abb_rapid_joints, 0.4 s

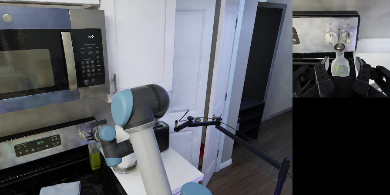R joints -226 -61 118 -206 -95 3, 414 550 258, 68 53 -51, 61 -79 0, 55. Camera -578 116 889, 93 12 -34, 12 -99 0
MoveAbsJ [-226.3,-61.4,118.5,-206.5,-94.9,3.0], vmax, fine, tool0;
g_MoveTo 55.0;

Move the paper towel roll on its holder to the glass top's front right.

MoveAbsJ [-234.2,-80.1,129.0,-197.2,-87.3,-1.7], vmax, fine, tool0;
g_MoveTo 55.3;
